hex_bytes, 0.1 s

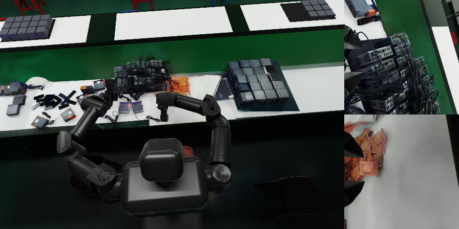R -33 1178 728, 25 85 47, -97 21 12, 38. L -406 1111 807, 2 58 81, 97 20 -17, 39. Camera 1232, -2 88 48, 100 2 0

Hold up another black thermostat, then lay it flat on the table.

8008008008008008009828217FF82482C7F579C971
